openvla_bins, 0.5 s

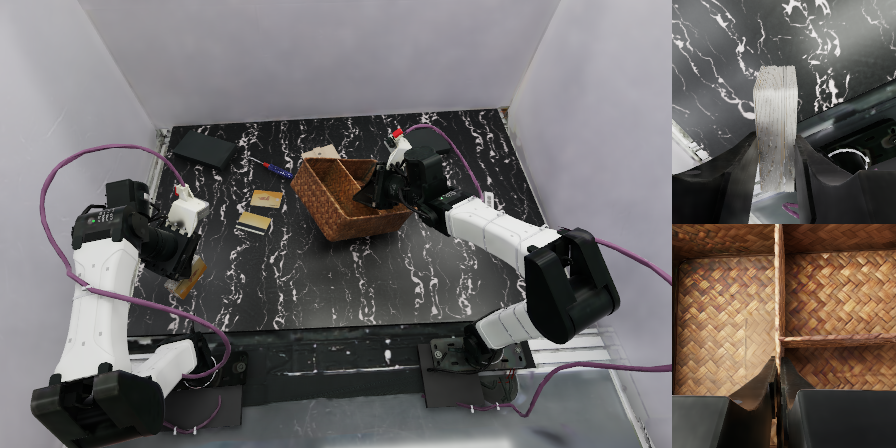R 55 -68 849, -69 -26 67, 71 -7 70, 3. L -320 92 761, 17 21 96, 90 37 -24, 25. Camera 868, -1 -52 -86

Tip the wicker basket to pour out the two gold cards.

163 153 156 166 158 82 0 128 128 128 128 128 128 53
